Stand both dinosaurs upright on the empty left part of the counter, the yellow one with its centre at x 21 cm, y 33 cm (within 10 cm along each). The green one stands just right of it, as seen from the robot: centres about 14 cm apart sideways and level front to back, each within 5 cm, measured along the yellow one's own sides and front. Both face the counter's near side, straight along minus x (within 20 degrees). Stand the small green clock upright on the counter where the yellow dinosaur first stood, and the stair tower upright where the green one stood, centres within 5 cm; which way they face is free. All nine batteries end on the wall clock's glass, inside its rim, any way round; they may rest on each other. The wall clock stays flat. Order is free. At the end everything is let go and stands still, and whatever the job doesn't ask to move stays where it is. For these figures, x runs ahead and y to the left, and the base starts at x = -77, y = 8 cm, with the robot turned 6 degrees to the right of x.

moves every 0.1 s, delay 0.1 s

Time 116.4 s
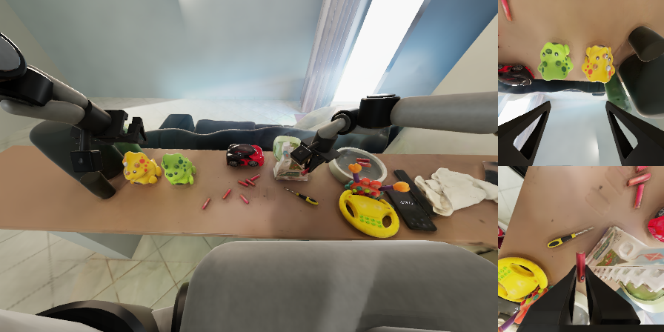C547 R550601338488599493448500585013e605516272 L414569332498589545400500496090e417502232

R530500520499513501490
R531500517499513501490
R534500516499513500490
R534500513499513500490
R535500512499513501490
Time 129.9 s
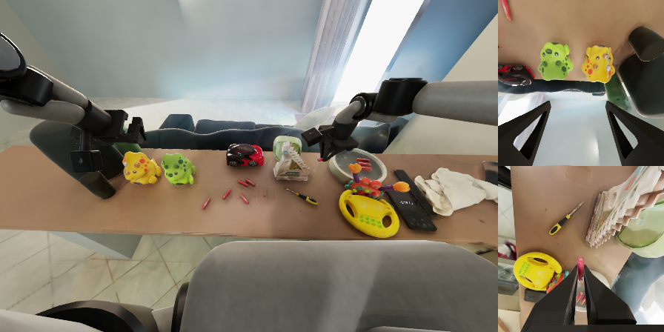C547 R562592341492600499476499597009e609515267 L414569332498589545400500496090e417502232

R535499510499508502491
R535499509499508502491
R535500508500508502491
R535501508500508502491
R535503507500508502491
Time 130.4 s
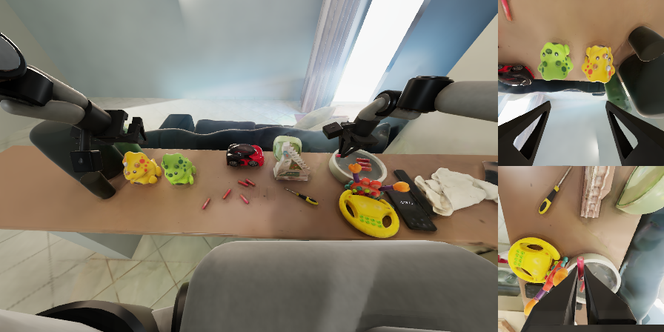C547 R579593346489599499490500600009e611516264 L414569332498589545400500496090e417502232

R534503506500508502491
R533505503500509503491
R534506502500509503491
R534510499500509502491
R532512497500508502491
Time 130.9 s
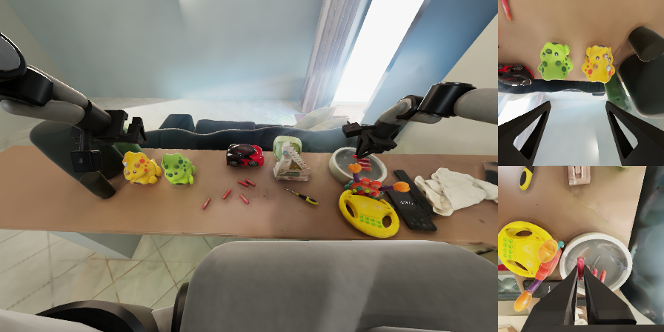C547 R596598348486599501506500600009e612518263 L414569332498589545400500496090e417502232

R527513494501507502491
R525513494501508502491
R519513494500505502491
R514513494
R506506497
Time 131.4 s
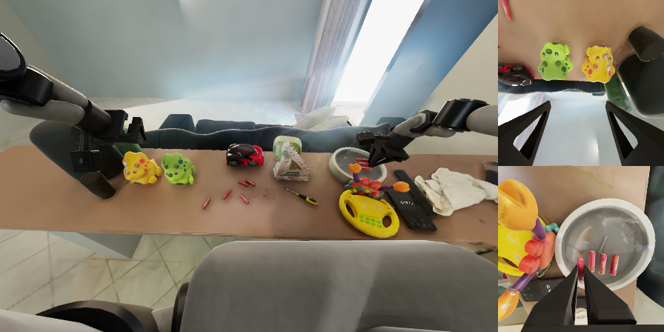C547 R607607346484599502516501599009e613520261 L414569332498589545400500496090e417502232

R504504499
R504506500
R503505500
R501504500
R499503502
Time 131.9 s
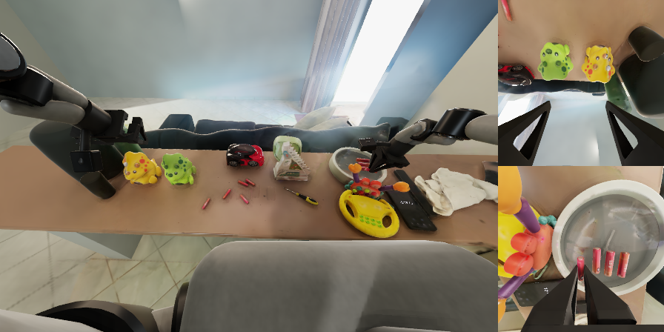C547 R610610345483599502517501599009e614522262 L414569332498589545400500496090e417502232

R500503501
R498503502
R498503502
R498502502
R498501502501499500514
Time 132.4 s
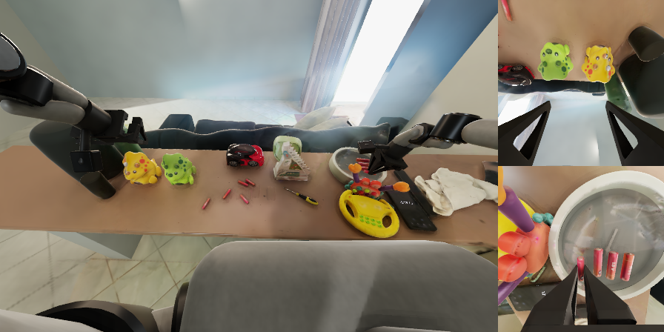C547 R610614344483599502517501598009e614523263 L414569332498589545400500496090e417502232

R498501502501499500512
R498500502501499500510
R498499502e503503498
R499497502e503502498
R498498499
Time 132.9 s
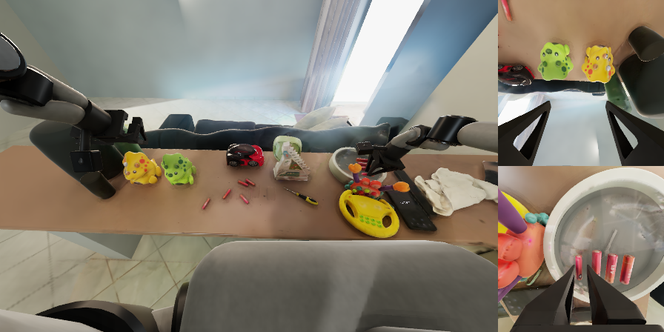C547 R609614347483598504517499599019e614524263 L414569332498589545400500496090e417502232

R501498497
R501496499
R500496500
R499496500
R499497501
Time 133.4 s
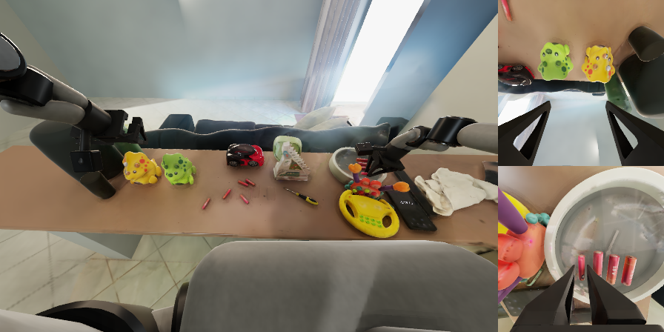C547 R609615345483599503517500599019e614524262 L414569332498589545400500496090e417502232

R500498501
hold
R500498501
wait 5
R499488500
R498477499
R490467498501495500506
R483465495500490500506
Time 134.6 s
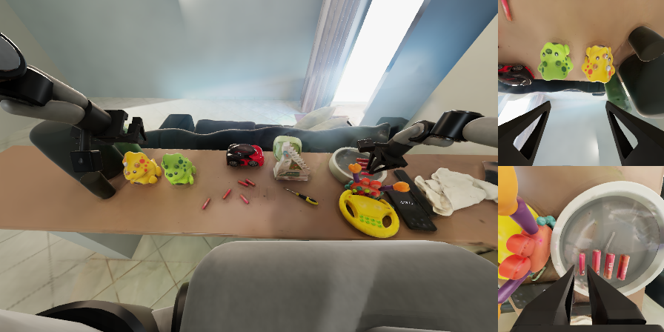C547 R609608345484599502514500599021e614521261 L414569332498589545400500496090e417502232

R476467494500485500500
R474471494500482500500
R474476493500481499500
R473477493500481499500
R470479492500481499500
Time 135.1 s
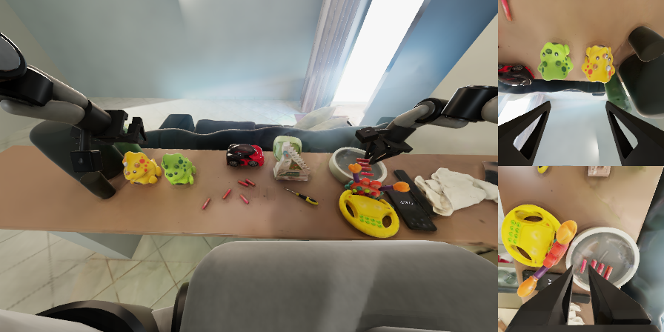C547 R596594342485599497484500599024e614516257 L414569332498589545400500496090e417502232

R470481492501481499500
R468485492501480499500
R467487491500480500500
R465492491500480500500
R463496492500480500500
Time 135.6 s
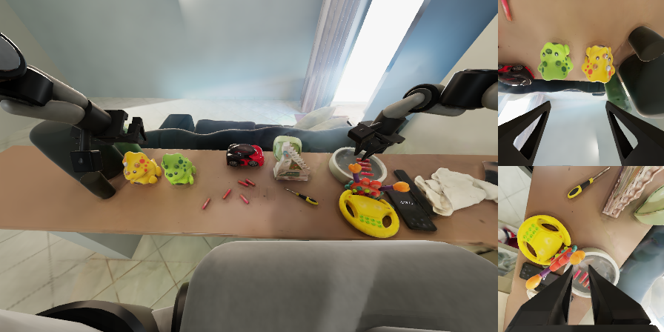C547 R582586337488599494454500589024e613514257 L414569332498589545400500496090e417502232

R460500492500479500500
R460503492500480500500
R461506492500480500500
R461508491500479501500
R461510490499479501500
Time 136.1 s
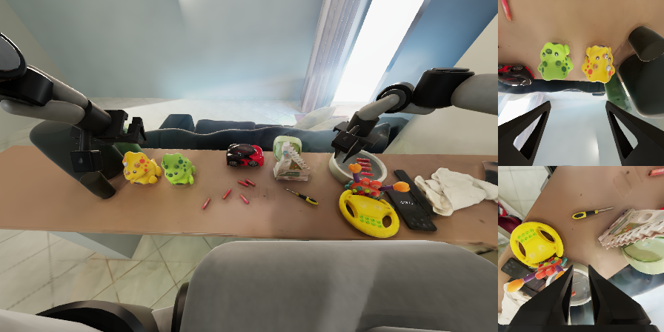C547 R564587334492599492427499568024e612516262 L414569332498589545400500496090e417502232

R461511490499479501500
R461514490498479501500
R462515489498479501500
R462514490498479501500
R462513490498479501500
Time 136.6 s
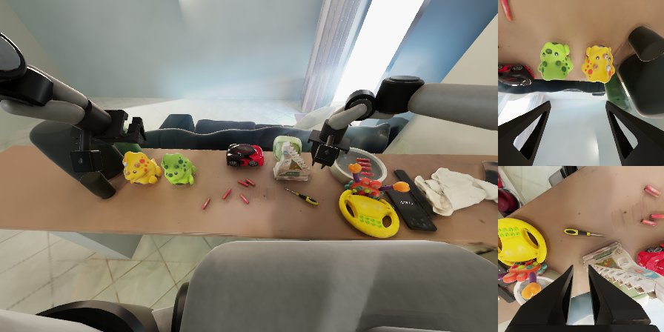C547 R547592331496599490408500539024e608523272 L414569332498589545400500496090e417502232

R461513490498478501500
R462513491498479501500
R463513492498479501500e479510528
R462512492498479501500e475506528
R461508494499479500500
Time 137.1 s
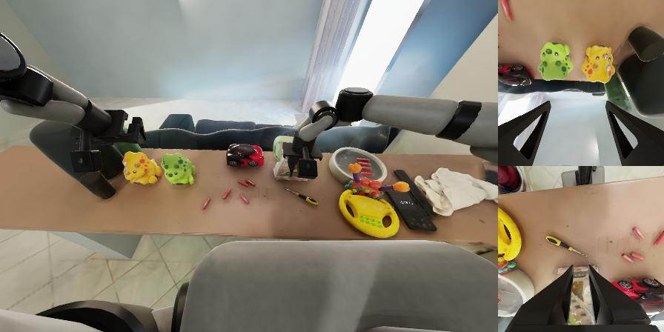C547 R531600326501599485400502503024e600530285 L414569332498589545400500496090e417502232

R459504496500479501500
R461507494499479501500
R462509493499479501500e464499525
R461509492498479501500e460495524
R461506493499478500500
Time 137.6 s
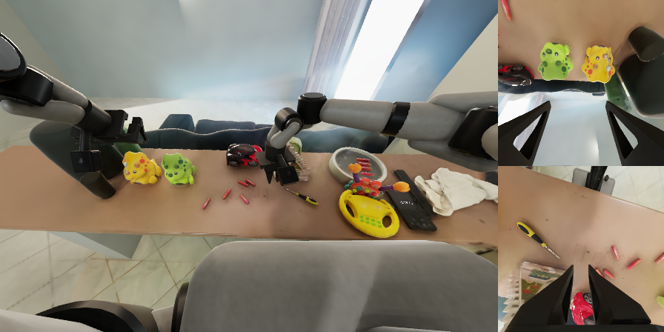C547 R514604323507599485405501469024e585534296 L414569332498589545400500496090e417502232

R461502497499480501500
R466506494499482500500e459498516
R471506494499485500500e463492512
R475505494499486500500
R483501497499492501500
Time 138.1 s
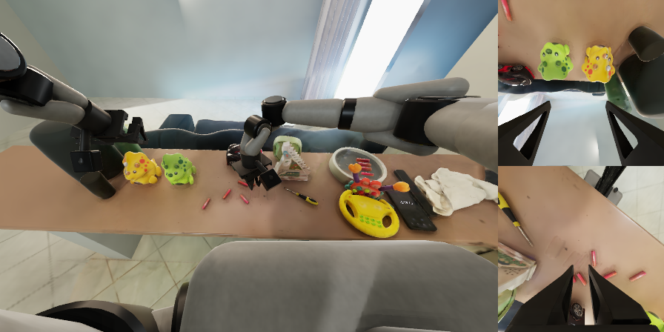C547 R499606322511598486418501443024e569533303 L414569332498589545400500496090e417502232

R487503497499493501500e481493503
R487505497499493500500e479491503
R490503498500494499500
R489503494499497501500
R493505496
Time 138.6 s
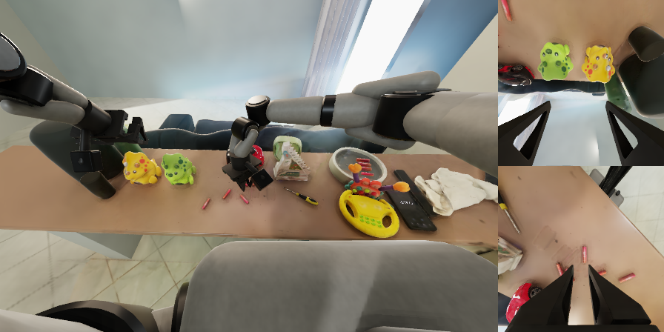C547 R494607322512599488423501436024e561532305 L414569332498589545400500496090e417502232

R495506497
R495507496e493499500
R496508496e494499500
R498506498
R497504499
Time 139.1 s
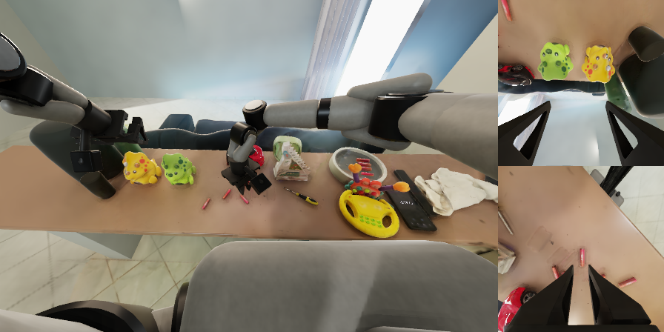C547 R494611321512598487423501436024e559533305 L414569332498589545400500496090e417502232

R497505498
R497504498
R497502497
R497501497
R497501498
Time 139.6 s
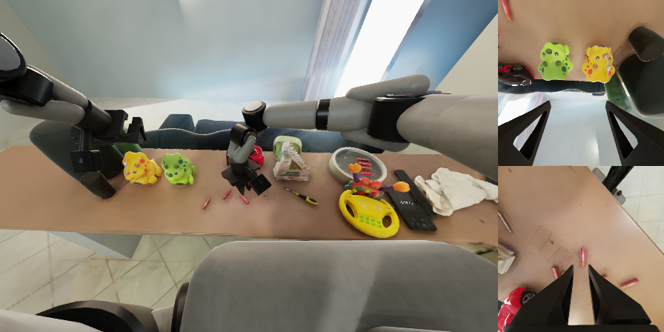C547 R494612321513598488423502436024e559533305 L414569332498589545400500496090e417502232

R497501498
R497501498
R498500498
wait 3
R497507500
R495514501500499500500
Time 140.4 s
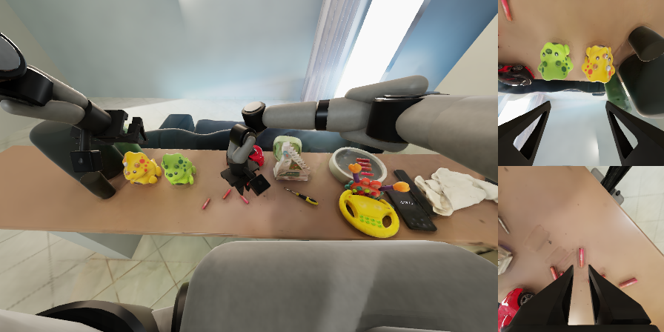C547 R493613321512598487423501436024e559534305 L414569332498589545400500496090e417502232

R496512500
R498509499
R499509499500498501500
R500508499
R501506498
